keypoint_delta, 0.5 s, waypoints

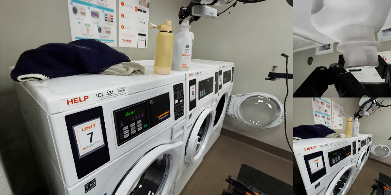R 225 -153 980, -22 58 79, -97 -2 -26, 52. Camera 136, 2 34 94, 100 -6 0

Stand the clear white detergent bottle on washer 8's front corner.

R501507493462501488539503507
